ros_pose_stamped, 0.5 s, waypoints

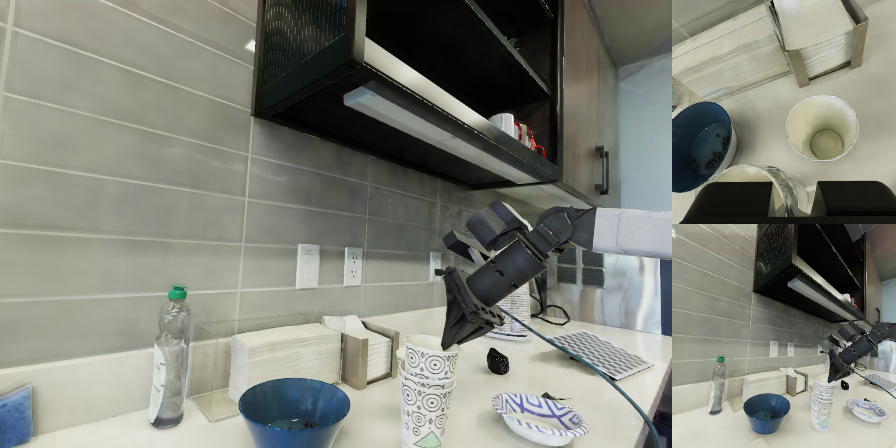R 499 105 164, 74 13 -67, -11 -95 -30, 3. Camera 166 585 311, 81 -58 7, -58 -81 6
pose: {position: {x: 0.4992, y: 0.1049, z: 0.1640}, orientation: {x: -0.906, y: 0.110, z: -0.392, w: 0.118}}
gripper: {position: 0.0033}

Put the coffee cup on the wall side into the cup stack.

pose: {position: {x: 0.5092, y: 0.1059, z: 0.1483}, orientation: {x: -0.908, y: 0.112, z: -0.385, w: 0.124}}
gripper: {position: 0.0022}
